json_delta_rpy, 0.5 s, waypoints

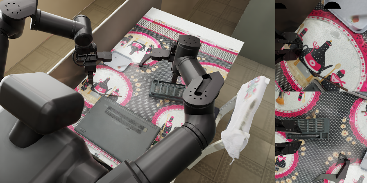R 614 -123 101, 9 3 -100, 93 35 10, 25. L 405 279 16, -12 13 -98, -71 -70 0, 13. Camera 9 -286 933, 45 28 -85, 54 -84 0

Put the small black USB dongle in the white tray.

{"right": {"position": {"x": -0.1, "y": 0.2, "z": -0.1}, "rotation": {"roll": 0.0, "pitch": -0.1, "yaw": 0.0}}, "left": {"position": {"x": 6.1, "y": -5.2, "z": 42.2}, "rotation": {"roll": 0.0, "pitch": 0.0, "yaw": 0.1}, "grip": 0.00}}
